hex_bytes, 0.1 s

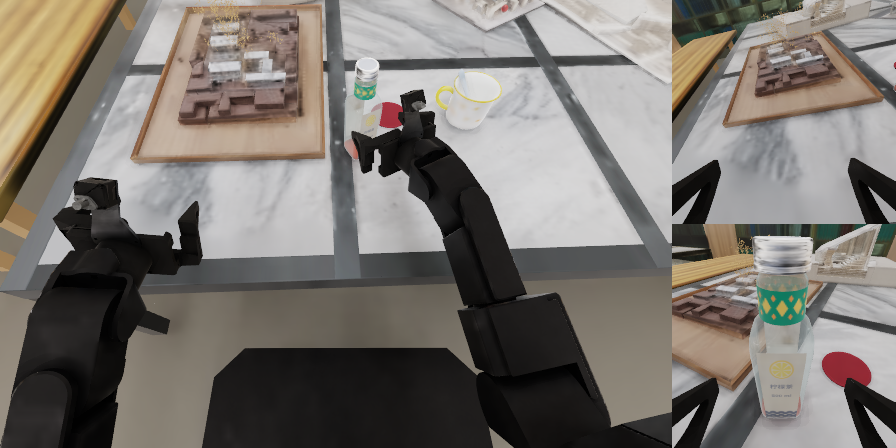R 81 398 422, -46 21 86, 88 -1 47, 99. L -248 349 219, -5 31 95, 98 18 0, 100. Base. Camera 516, 0 88 48, 100 0 0

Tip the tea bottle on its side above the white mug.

8057FF8A280080080001D80080080080080080001B800800800
